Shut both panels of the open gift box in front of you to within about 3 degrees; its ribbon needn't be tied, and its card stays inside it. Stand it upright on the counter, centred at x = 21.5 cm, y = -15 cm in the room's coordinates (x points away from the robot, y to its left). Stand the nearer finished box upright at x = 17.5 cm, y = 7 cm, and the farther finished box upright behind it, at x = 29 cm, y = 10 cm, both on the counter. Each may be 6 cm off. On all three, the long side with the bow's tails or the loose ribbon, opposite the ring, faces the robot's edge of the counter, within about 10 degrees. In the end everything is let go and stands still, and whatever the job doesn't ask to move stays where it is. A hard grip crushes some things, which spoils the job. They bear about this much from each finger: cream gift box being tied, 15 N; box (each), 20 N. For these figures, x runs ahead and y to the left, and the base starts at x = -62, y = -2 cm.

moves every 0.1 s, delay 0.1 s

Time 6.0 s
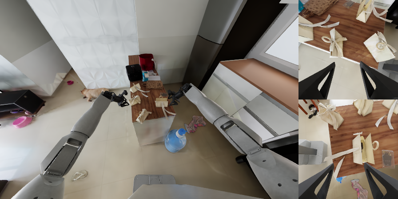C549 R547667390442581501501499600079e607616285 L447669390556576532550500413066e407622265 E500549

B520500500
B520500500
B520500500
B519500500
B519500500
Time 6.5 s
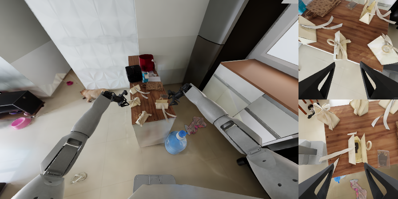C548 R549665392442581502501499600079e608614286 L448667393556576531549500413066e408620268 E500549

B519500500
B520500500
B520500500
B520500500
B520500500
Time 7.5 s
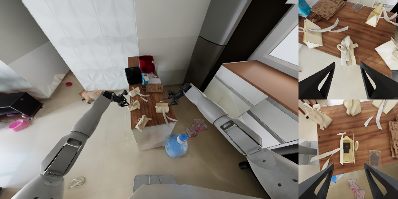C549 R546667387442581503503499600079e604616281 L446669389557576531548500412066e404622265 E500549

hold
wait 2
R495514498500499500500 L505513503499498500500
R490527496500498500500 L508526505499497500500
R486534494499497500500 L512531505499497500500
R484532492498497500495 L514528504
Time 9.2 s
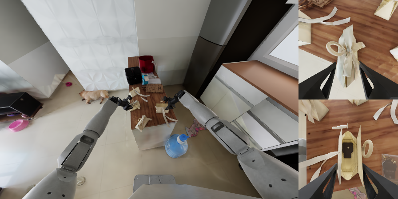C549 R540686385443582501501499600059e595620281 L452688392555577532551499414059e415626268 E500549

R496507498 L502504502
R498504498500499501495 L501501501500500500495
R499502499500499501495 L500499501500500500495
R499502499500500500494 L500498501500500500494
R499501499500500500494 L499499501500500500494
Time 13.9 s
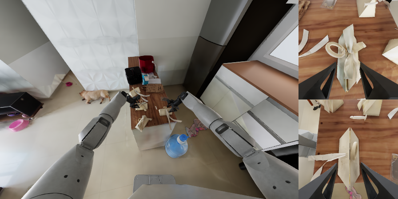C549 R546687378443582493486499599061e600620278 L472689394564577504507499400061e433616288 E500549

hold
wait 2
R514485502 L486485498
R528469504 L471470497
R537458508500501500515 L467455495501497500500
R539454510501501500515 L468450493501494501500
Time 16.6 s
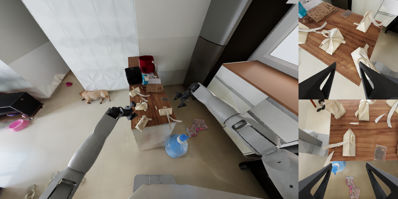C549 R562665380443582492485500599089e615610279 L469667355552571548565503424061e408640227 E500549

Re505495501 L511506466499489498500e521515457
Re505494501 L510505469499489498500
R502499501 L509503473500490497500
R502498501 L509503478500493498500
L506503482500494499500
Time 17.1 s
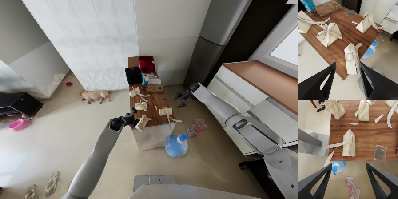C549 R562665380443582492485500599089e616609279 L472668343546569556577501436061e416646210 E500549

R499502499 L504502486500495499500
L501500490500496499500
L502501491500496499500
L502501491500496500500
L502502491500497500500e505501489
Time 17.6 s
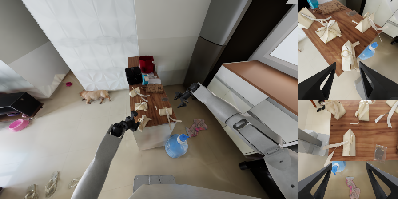C549 R562665380443582492485500599089e617609279 L473668337541568560582500443061e422648202 E500549

L502502491499497500500e504500489
Re504495501 L501501494
Re504495501 L501500496
R502498501
R501497502
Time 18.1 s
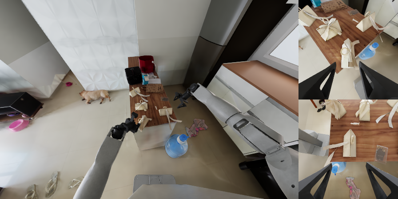C549 R561665380442581492485499599089e617608279 L474668335540569561584500445061e423648198 E500549

hold
R500502498
hold
hold
hold
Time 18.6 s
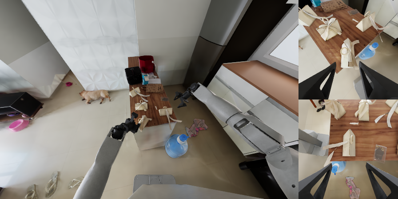C549 R562665380443582492485500599089e617608279 L474668335540569561584500445061e424648198 E500549

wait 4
L503514505500499500500
L507528509501498499500
L508531508
L507526507
L504520508
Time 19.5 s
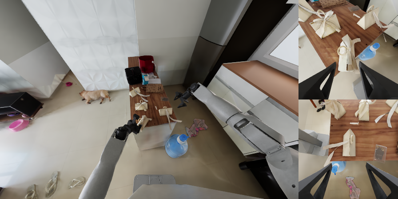C549 R562665380443582492485500599089e618608279 L476678336540568562585498447061e428649198 E500549

L501518508
L500514506
L501511505
L501506504
L501505503500500501496
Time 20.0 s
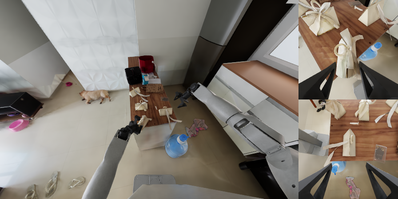C549 R562665380443582492485500599089e618608279 L477686339539568562585499447061e430650200 E500549

L500505504
L500507504
L501508504
L501507503
L501504503
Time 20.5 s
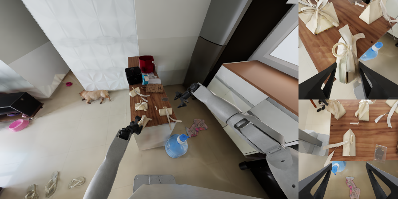C549 R562665380443582492485500599089e618608279 L478689340539569561585499447058e431650201 E500549

L500501503501500500495
L499500502501500500495
L499500501500500500493
L500500501500500501493
L500500501500500501493
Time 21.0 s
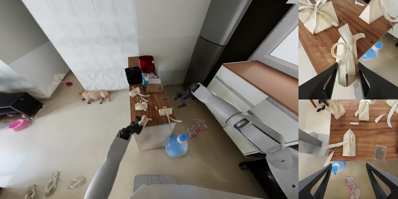C549 R562665380443582492485500599089e618608279 L478690340539568562585499447048e431650201 E500549

L499500501500500500493
L500500500500500500493
L500500500500500500493
L500500500500500500493
L500499500500500500495
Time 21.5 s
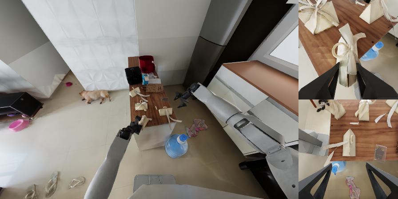C549 R562665380443582492485500599089e618608279 L478690340539568562585499447041e431650202 E500549

L500499500500500500495
L500499501500500500506
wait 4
L500499503500505500500
L500498507500509500500
L497497513501514501500
L491497518501517501500
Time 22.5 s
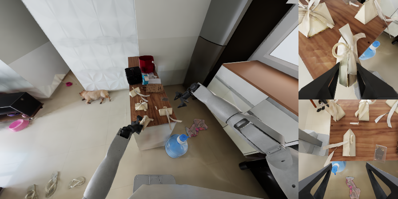C549 R562665380443582492485500599089e618608279 L481689341547568556578498437041e426649207 E500549

L490496520501518501500
L490495522501517502500
L493496521501517502500
L495497521501518501500
L493497523502518501500
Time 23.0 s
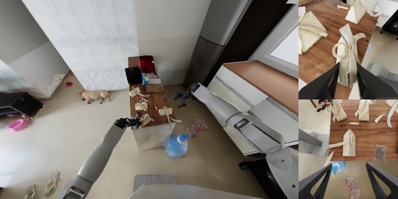C549 R562665380443582492485500599089e618608279 L480689348561568540556498417041e414644224 E500549

L493497523502517501500
L494496523501517501500
L495496522501516501500
L495495517502510501500
L496496514501508501500
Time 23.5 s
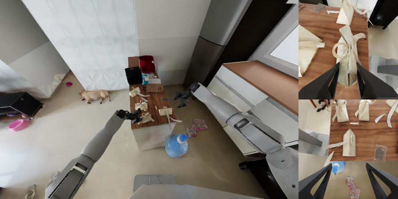C549 R562665380443582492485500599089e618608279 L480688358571568520528500404040e411637243 E500549

L499499509500509500500
L498503510500509501500
L498499511501508500500
L498497509501504500500
L500497507500504500500
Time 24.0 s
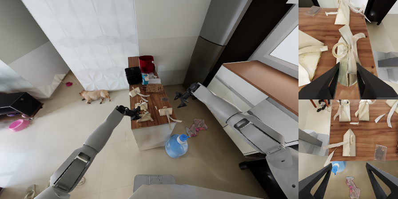C549 R562665380443582492485500599089e618608279 L479688362572568511515500401040e412634253 E500549

L502499506500506500500
L502502506500507500500
L501498506501504500500
L500498504
hold
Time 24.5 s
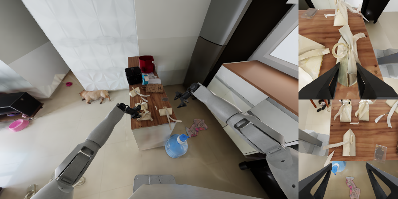C549 R562665380443582492485500599089e618608279 L480688364573568505507500400040e414633257 E500549

hold
hold
hold
L499500500500500500522
L499500500500500500522
L500500499500500500514
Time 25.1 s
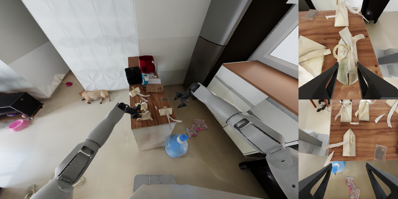C549 R562665380443582492485500599089e618608279 L480688364573568505507500400054e414633258 E500549

hold
hold
hold
L486484499
L472469497
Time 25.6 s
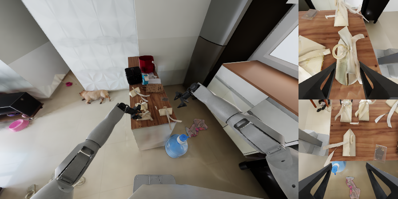C549 R562665380443582492485500599089e618608279 L480688364573568505506500400060e412632257 E500549

L463457498500500500515
L458456499500499501515
L471461499500499501522
L483467498500500501515
L493482499500500500509
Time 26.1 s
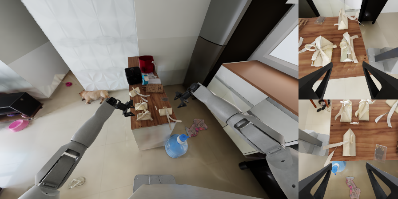C549 R562665380443582492485500599089e618607279 L464667363572569505507500400087e401627254 E500549

L500493499
hold
hold
hold
hold
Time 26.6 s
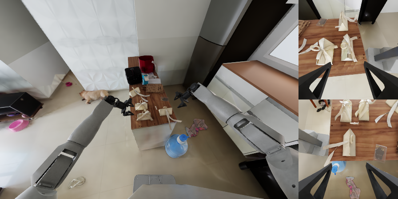C549 R562665380443582492485500599089e618607279 L464665363573568505506500400088e400626254 E500549

hold
hold
hold
hold
hold
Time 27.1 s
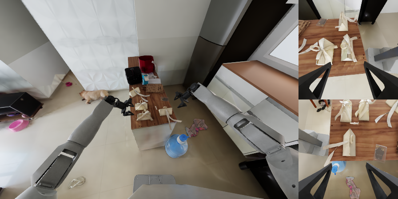C549 R562665380443582492485500599089e618607279 L464665363573568505507500400088e400626254 E500549

hold
hold
hold
hold
hold
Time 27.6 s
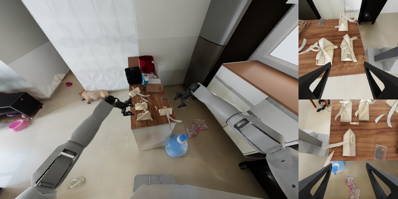C549 R562665380443582492485500599089e618607279 L464665363573568505507500400088e400626254 E500549

done
